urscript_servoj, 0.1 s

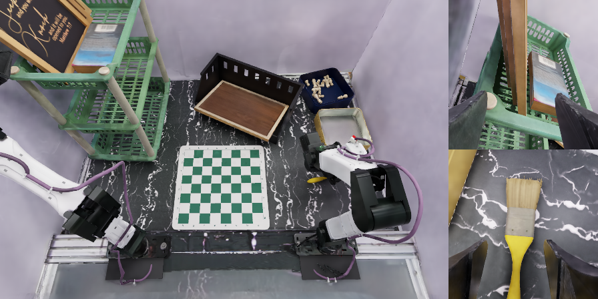R joints 10 84 38 -35 57 77, 251 -386 57, 25 -81 -53, -95 -30 2, 60. L joints 61 85 113 -18 59 -36, 287 514 544, 99 3 10, -2 -89 46, 70. Camera -183 15 948, 50 1 -86, -1 -100 -2
servoj([0.1728, 1.4616, 0.6621, -0.6073, 0.9945, 1.3379]) # right
rq_move(89) # right
servoj([1.0602, 1.4759, 1.9700, -0.3193, 1.0361, -0.6327]) # left
rq_move(63) # left

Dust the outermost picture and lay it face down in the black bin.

servoj([0.1521, 1.4814, 0.6721, -0.6227, 1.0633, 1.3769]) # right
rq_move(91) # right
servoj([1.0476, 1.5228, 2.0302, -0.3240, 1.0285, -0.6614]) # left
